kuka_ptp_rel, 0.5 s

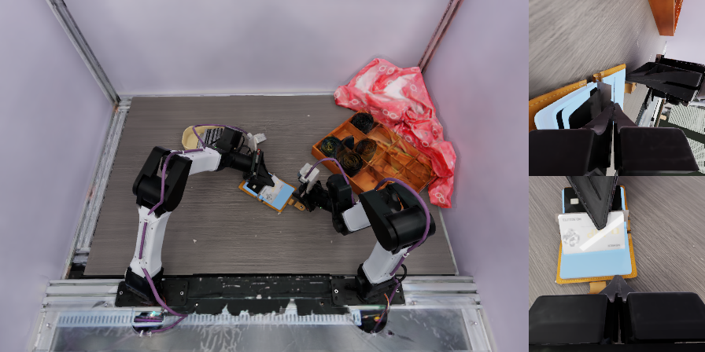R joints 18 98 20 53 -31 -15, 307 -117 19, 56 74 -38, 80 -60 1, 0. L joints -27 130 81 -5 56 -30, 344 -38 30, -8 -89 -45, -24 -42 87, 1. Camera -158 -29 966, 49 1 -87, -1 -100 -2

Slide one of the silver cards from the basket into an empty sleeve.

R: PTP_REL {A1 0.08, A2 -0.54, A3 0.44, A4 -2.18, A5 0.12, A6 -0.01}
L: PTP_REL {A1 -0.04, A2 0.08, A3 -0.07, A4 0.21, A5 -0.02, A6 -0.05}
L: GRIP(0.0)
